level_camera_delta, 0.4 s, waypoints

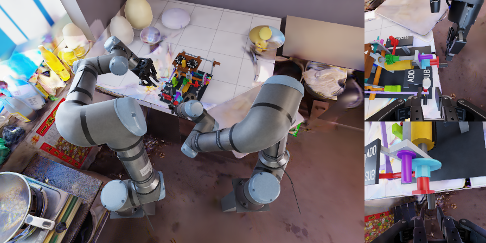R -65 997 593, -34 83 44, 77 52 -37, 27. L -166 871 703, 53 85 -5, -41 20 -89, 27. Camera 1068, -2 89 47, 100 2 0

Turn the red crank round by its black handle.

R503503501501498499501 L500500500500500500499
